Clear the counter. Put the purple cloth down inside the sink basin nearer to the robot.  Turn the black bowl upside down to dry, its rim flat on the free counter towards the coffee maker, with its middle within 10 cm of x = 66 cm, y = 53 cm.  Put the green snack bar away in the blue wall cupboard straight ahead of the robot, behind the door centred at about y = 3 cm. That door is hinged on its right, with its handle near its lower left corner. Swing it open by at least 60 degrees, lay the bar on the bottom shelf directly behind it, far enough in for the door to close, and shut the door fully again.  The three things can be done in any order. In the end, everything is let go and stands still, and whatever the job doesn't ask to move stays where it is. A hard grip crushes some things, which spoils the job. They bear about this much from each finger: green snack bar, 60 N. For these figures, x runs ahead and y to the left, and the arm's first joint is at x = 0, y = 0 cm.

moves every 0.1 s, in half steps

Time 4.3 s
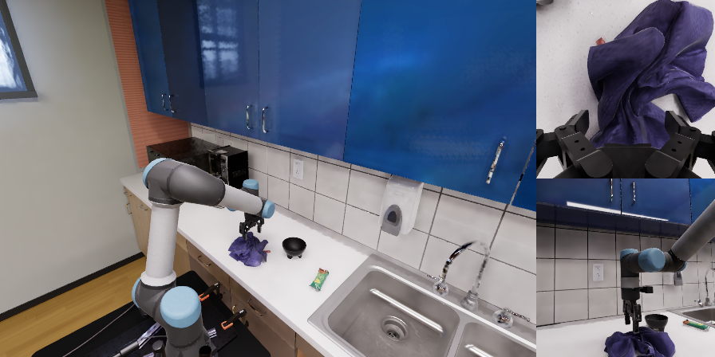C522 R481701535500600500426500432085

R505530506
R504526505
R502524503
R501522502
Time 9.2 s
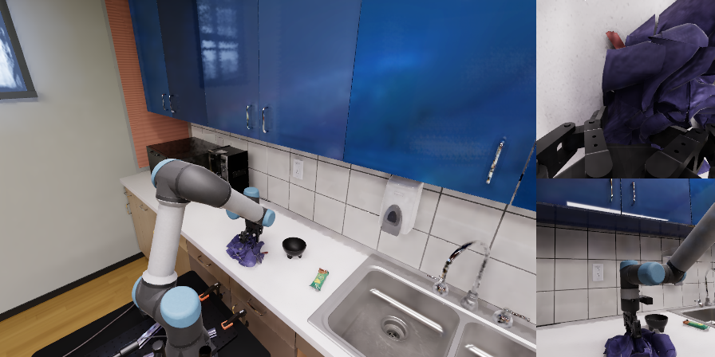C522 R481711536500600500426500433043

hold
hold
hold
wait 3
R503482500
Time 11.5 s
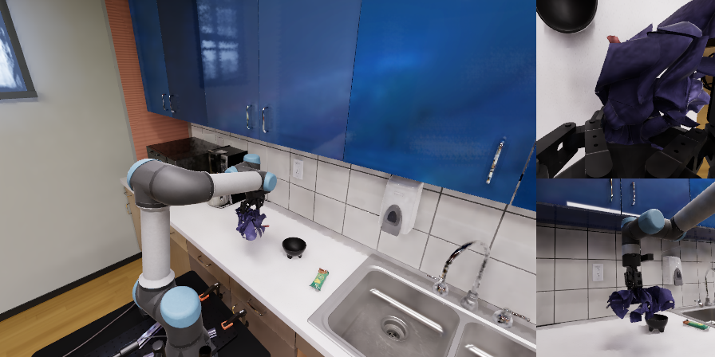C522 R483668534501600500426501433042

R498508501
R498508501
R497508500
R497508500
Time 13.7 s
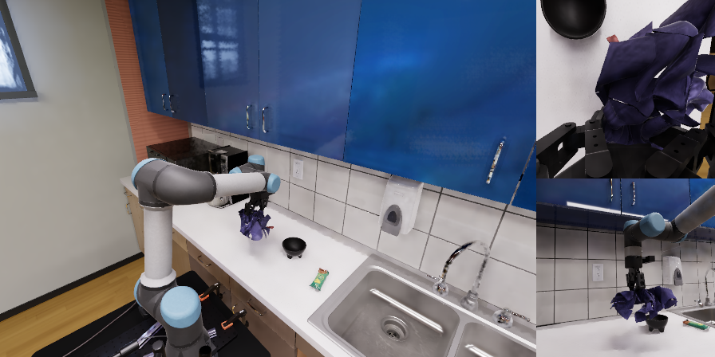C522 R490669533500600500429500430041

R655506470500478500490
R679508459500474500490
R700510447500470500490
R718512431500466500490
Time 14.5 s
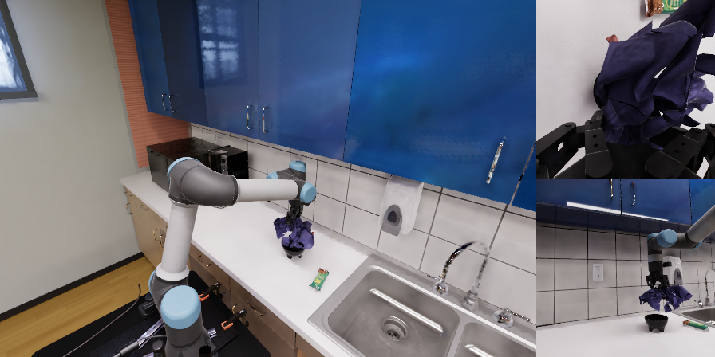C522 R536672518500600500449500414041

R697516379500468500490
R715520353500464500490
R671516378500472500490
R675518360500470500490
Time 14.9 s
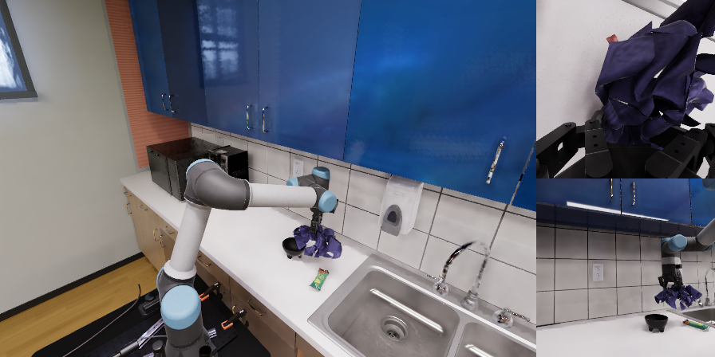C522 R559674504500600500461500408041

R676520342500470500490
R686522317500466500490
R647518349500474500490
R645520336500472500490
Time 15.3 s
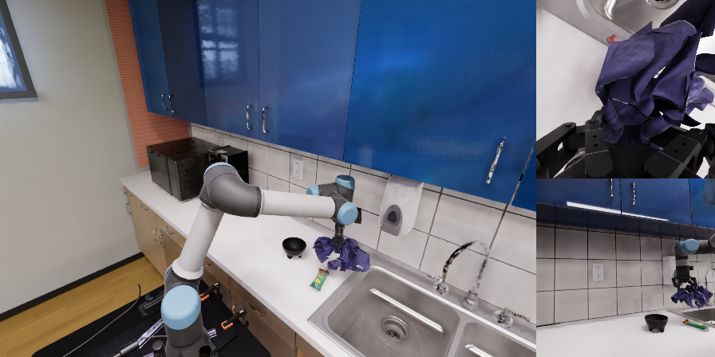C522 R579676485500600500473500404041

R639522325500472500490
R641524308500470500490
R638526296500468500490
R625524295500470500490
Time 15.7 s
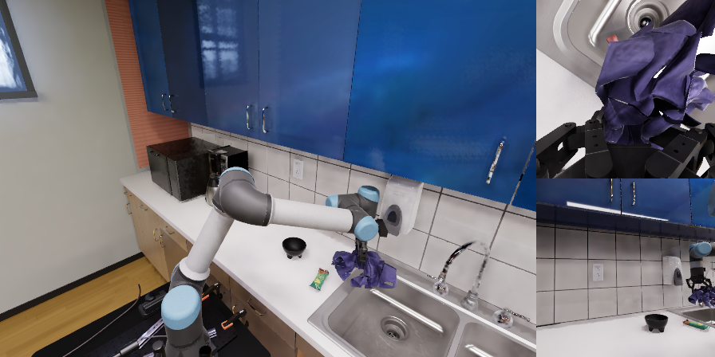C522 R596679464500600500485500401041

R609524305500472500490
R592522322500476500490
R574520345500480500490
R558516373500484500490
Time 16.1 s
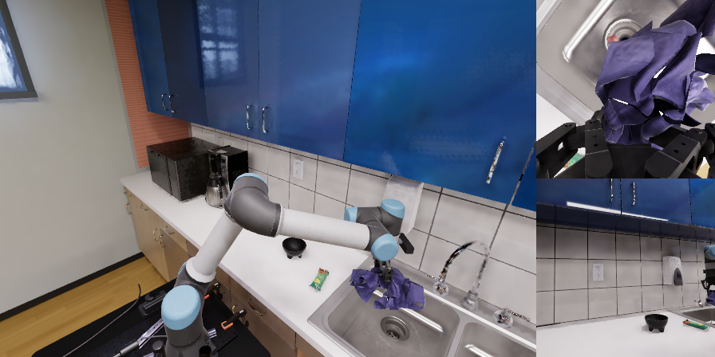C522 R607681442500600500496500400041

R541512407500488500490
R526508438500492500490
R515504464
R509502481
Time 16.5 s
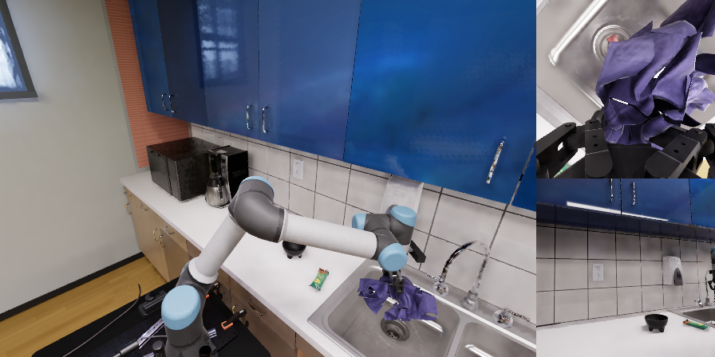C522 R611682434500600500500500400041

R504502489
R504500492
R504500495
hold
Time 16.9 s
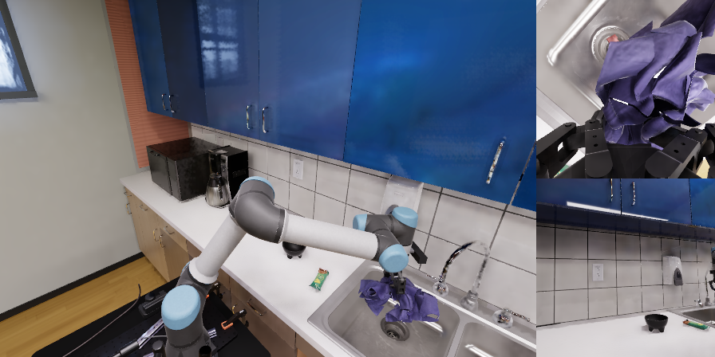C522 R611682433500600500501500400041

hold
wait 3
R503524500
R514586499
R522670496
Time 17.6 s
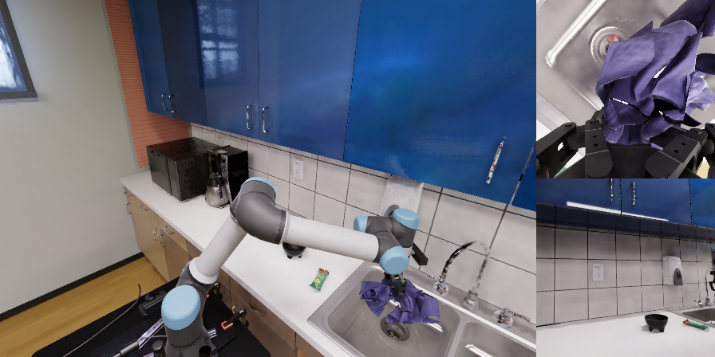C522 R612686432500600500500500400041

R522750493
R515718494
R504746492
R491740492
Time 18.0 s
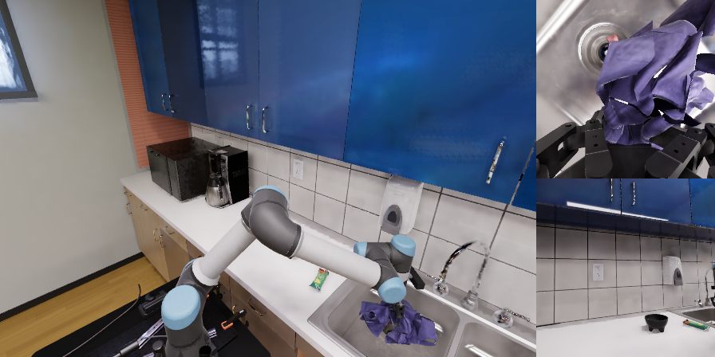C522 R615713432500600500500500400041

R485710494
R484654495
R485598496
R489554498
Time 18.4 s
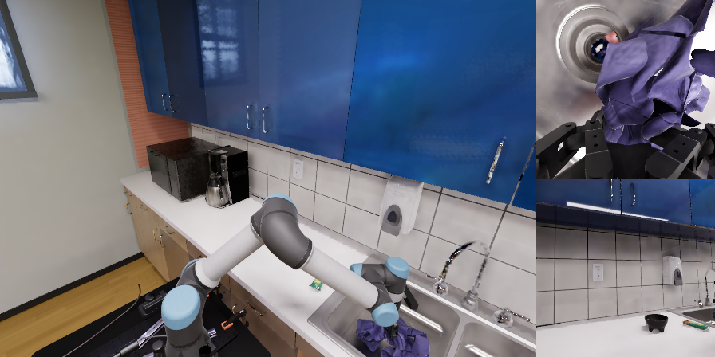C522 R614733431500600500500500400041

R492528499
R494516499
R494510499
R494506499
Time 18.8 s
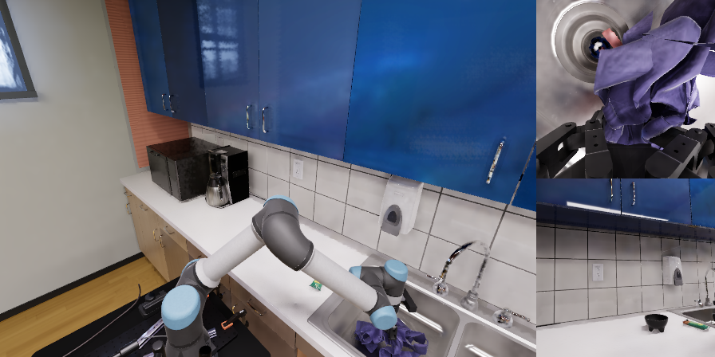C522 R613735431500600500500500400041

R497502500
hold
hold
hold
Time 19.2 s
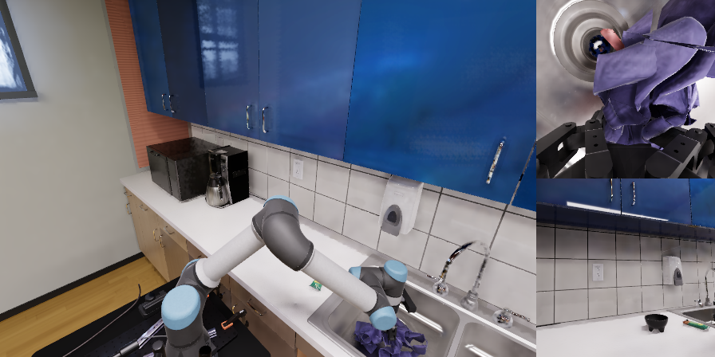C522 R613736431500600500500500400041

R500498500500500500540
R500498500500500500540
R502498499500500500540
R502498499500500500540
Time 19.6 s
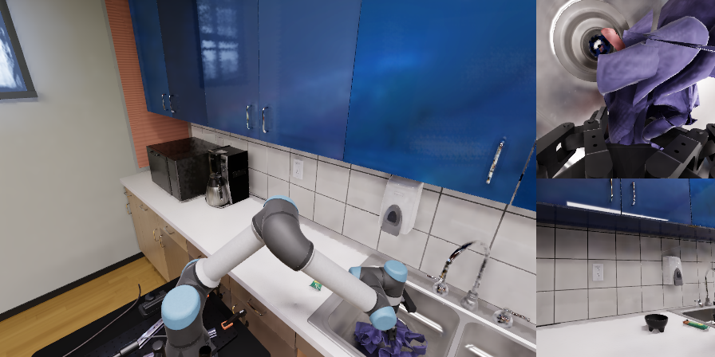C522 R613736431499600500500500400051

R503496500500500500540
R503496500502500499525
R503496500502500499510
R503496500
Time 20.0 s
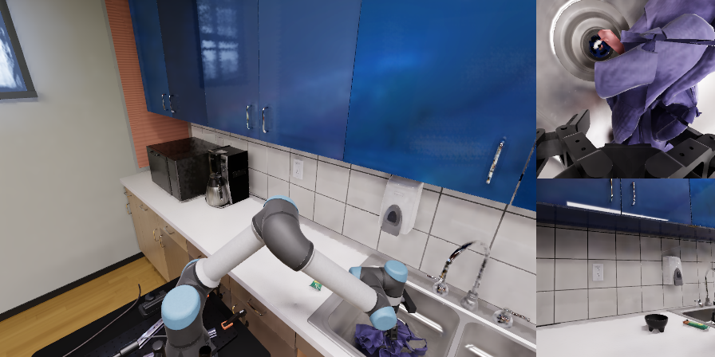C522 R613736431499600500500500400083

R503490500
R501484502
R500476500
R500468500
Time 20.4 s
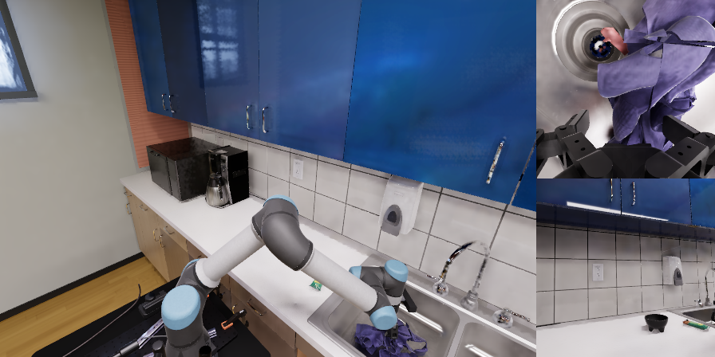C522 R613735431500600501500501400084

R500460500
R500454500
R500462500
R500472500
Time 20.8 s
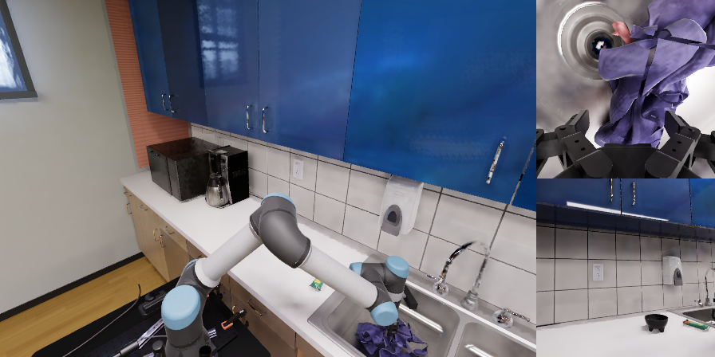C522 R613730431500600501500501400084

R503482500
R503488500
R503492500
hold
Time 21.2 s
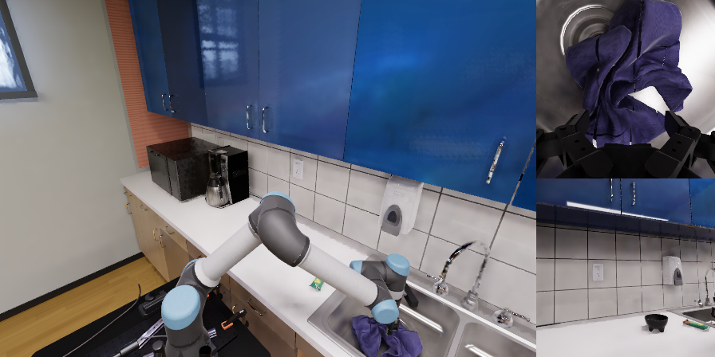C522 R613728431500600501500501400084

hold
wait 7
R498504501
R500478503
R500414507
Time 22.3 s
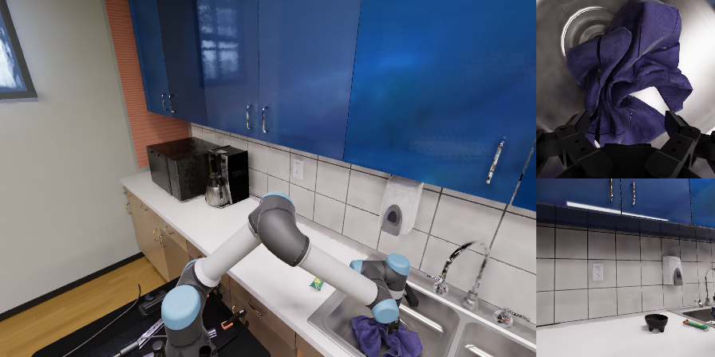C522 R613727431500600501500501400084

R496332515
R488256521
R487286520
R475274521
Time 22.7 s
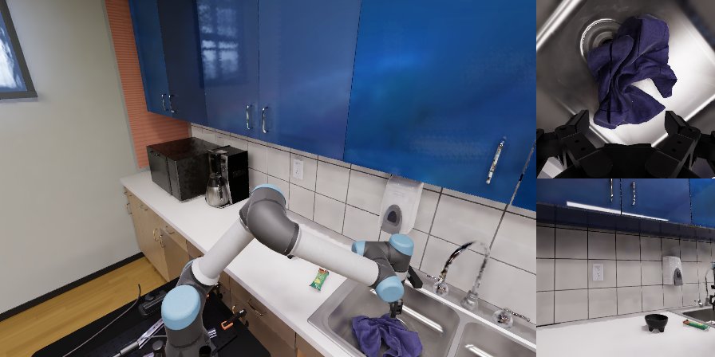C522 R613705433500600501500501400084

R472312516
R477362512
R483408508
R489448506
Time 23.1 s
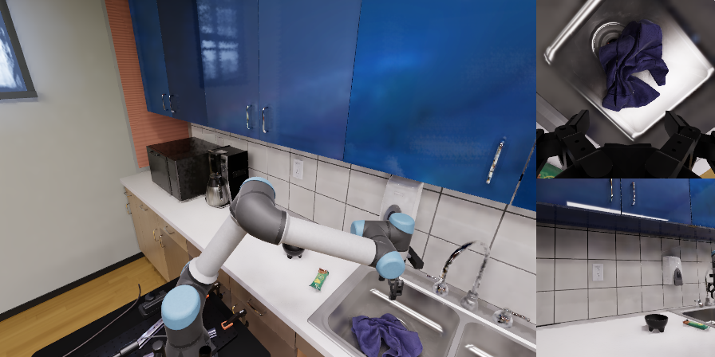C522 R610688434500600501500501400084

R495470504
R498486504
R501496502
R503504500
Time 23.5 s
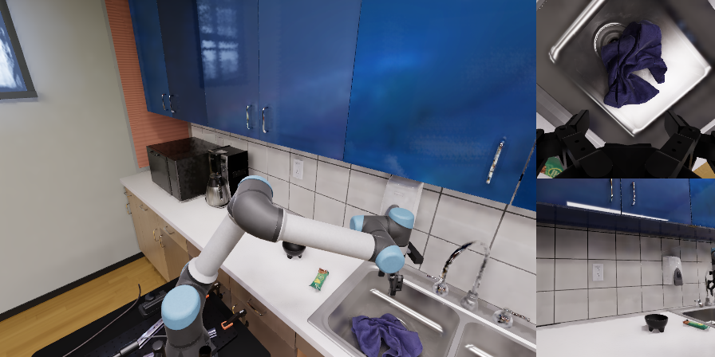C522 R609684434500600501500501400084

R502508499
R502508499
R502508499
R500510500
R499510498
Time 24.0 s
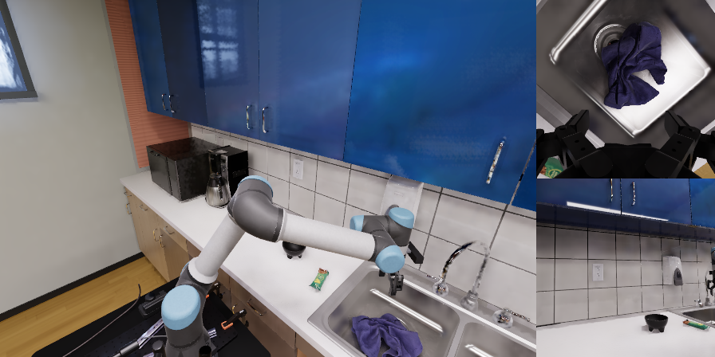C522 R610684434500600501500501400084

R499510498
R499506498
R499504498
hold
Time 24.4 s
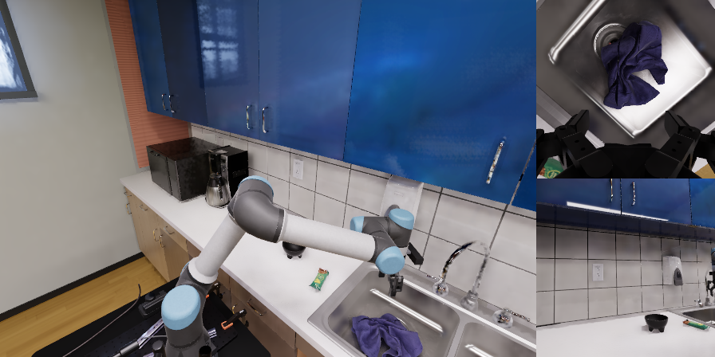C522 R610685434500600501500501400084

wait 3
R493500518497498500500
R472504566494488499500
R437510636490476500500
R389514717484460499500
